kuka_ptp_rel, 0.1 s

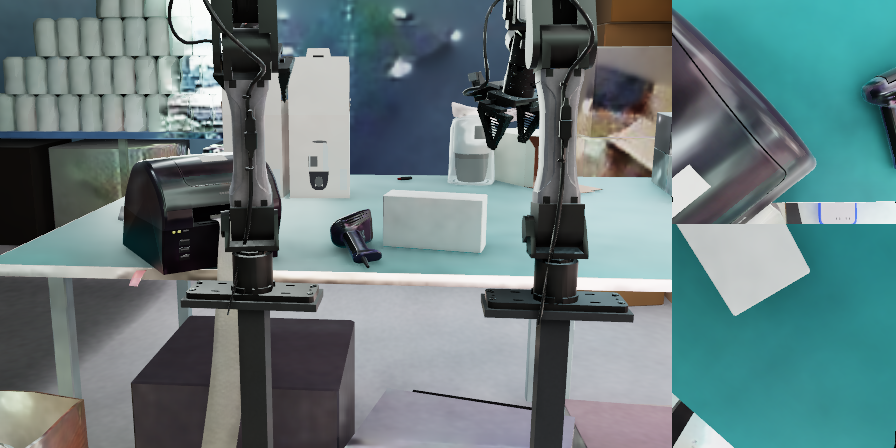R joints 3 97 101 -82 -8 -45, 342 -188 222, 19 15 -97, 74 -67 4, 94. L joints 13 78 98 -84 7 11, 277 273 307, 46 -2 -89, -1 -100 2, 94. Camera -1106 -31 369, 97 11 -21, 12 -99 -1

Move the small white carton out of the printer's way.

R: PTP_REL {A1 1.05, A2 2.11, A3 1.19, A4 -0.09, A5 0.06, A6 -2.41}
